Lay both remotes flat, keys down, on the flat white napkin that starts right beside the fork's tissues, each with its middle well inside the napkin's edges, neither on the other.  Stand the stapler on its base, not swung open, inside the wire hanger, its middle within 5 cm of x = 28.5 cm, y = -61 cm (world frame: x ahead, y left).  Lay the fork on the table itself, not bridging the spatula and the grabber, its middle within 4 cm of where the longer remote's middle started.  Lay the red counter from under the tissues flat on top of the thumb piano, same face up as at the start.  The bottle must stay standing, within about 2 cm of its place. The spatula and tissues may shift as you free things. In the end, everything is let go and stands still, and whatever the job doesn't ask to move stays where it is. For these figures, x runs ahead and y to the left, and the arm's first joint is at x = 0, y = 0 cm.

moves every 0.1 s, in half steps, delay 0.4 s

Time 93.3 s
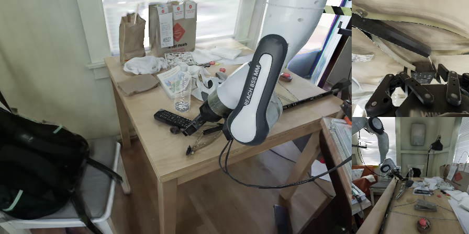C540 R515638401455584529445500416071e581494367

R503498497498498499460
R503498497498498499460
R504500495498498499460
R504502495498498499460
R504502495498498499460
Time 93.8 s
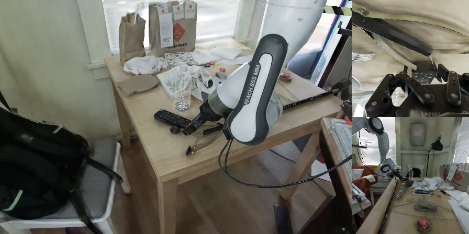C540 R515637402455584530445500416068e581494367

R503502497498498499460
R503502499498500499460
hold
hold
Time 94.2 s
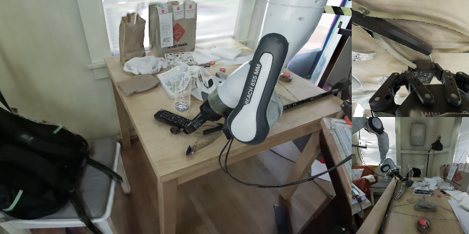C540 R515637402455584529446500416055e581494367

hold
hold
R505502498
R512502496
